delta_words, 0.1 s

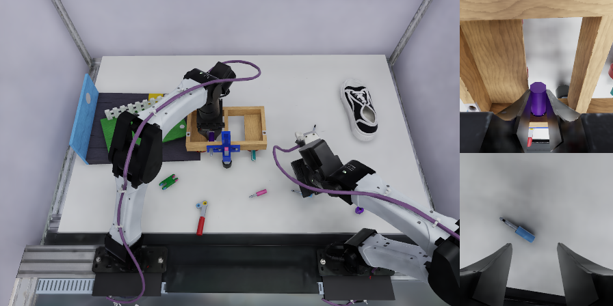R 219 875 385, -6 84 54, 95 -12 30, 56. L -73 873 548, 0 98 21, 100 0 0, 18. Camera 955, -2 88 48, 100 2 0

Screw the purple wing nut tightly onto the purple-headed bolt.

R right 33 down 10 near 25 tipnear 11 ccw 8 tipright 2 open 1 L right 0 close 15
